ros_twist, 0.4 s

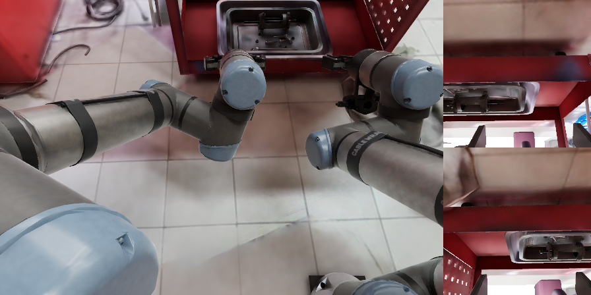R 594 -332 224, 80 1 -61, -2 100 0, 88. L 587 -36 225, 79 2 -61, -3 100 0, 87. Camera 57 -6 767, 44 0 -90, 1 -100 1

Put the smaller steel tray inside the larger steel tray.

right_twist: {linear: {x: 0.002, y: -0.001, z: 0.000}, angular: {x: 0.00, y: 0.00, z: 0.00}}
right_gripper: {position: 0.088}
left_twist: {linear: {x: 0.003, y: 0.000, z: -0.001}, angular: {x: 0.00, y: 0.00, z: 0.00}}
left_gripper: {position: 0.088}
